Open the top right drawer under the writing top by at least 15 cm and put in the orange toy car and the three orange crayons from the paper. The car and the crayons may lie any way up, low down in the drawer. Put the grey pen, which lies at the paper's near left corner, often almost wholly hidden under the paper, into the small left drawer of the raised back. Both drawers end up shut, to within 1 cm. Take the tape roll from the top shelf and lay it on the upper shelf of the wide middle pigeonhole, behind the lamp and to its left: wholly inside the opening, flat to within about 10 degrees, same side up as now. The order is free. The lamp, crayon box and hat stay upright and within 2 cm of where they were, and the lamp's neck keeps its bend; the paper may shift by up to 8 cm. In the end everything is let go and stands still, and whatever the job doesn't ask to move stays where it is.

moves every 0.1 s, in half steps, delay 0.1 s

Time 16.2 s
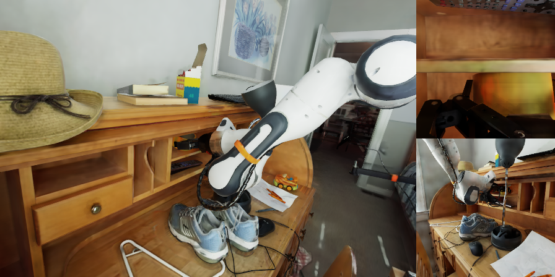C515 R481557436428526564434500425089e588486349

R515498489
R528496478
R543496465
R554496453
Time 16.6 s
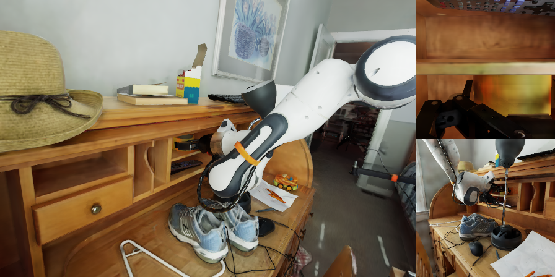C515 R482557435428525564434500425089e588486349

R566492438496496493500
R577486426492494490500
R588484408486490482500
R598484390483486477500
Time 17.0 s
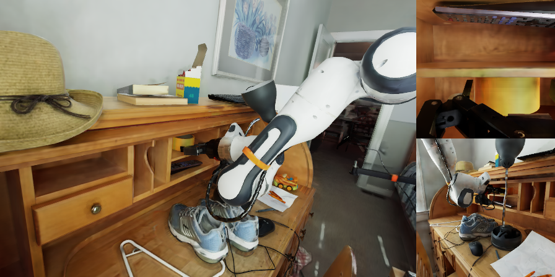C515 R489558429428526564434500425089e591481348

R576488362475484477500
R553496340468486478500
R502506326465488483500
R462512322463492489500
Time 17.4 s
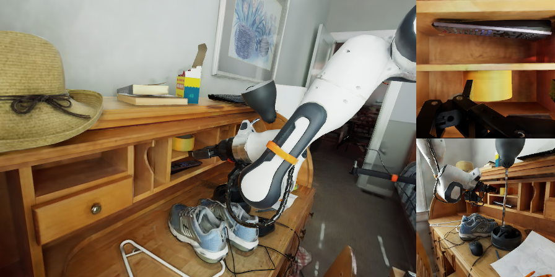C515 R495557412426536557439499421089e596470342

R434518326464496496500
R417520332464498498500
R411522339466500498500
R411520347467500498500
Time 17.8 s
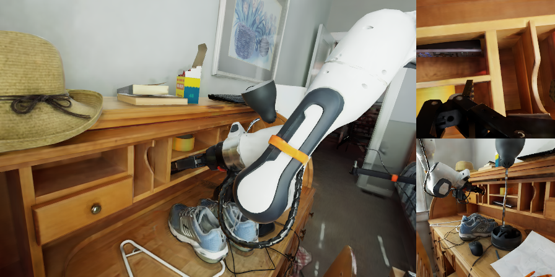C515 R484560386425545548442488420089e593465332

R407516355467500500500
R402514359465498500500
R399518365463498499500
R396522366463498499500
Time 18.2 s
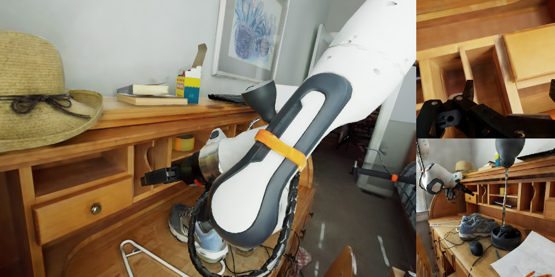C515 R470562362424552539443476421089e587465322

R394532394469500501500
R390542418475500502500
R400552464484502500500
R407560503490502500500
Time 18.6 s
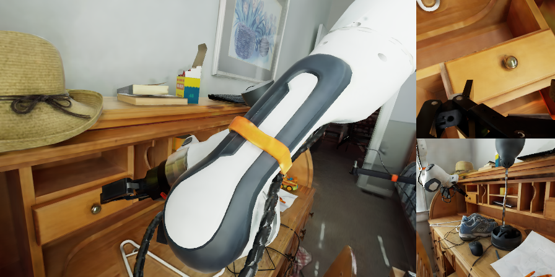C515 R456565343423556530445465425089e581468317

R419556528
R428550536
R448532529
R463516518
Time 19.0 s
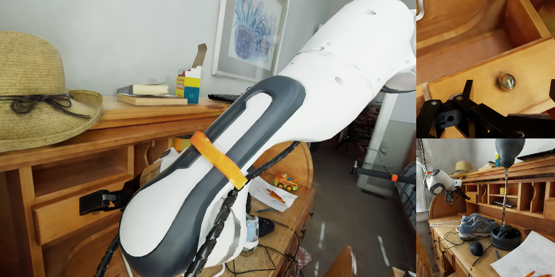C515 R447573345423557529444463426089e574477317

R476504507
R483498502
R487496501
R489498502
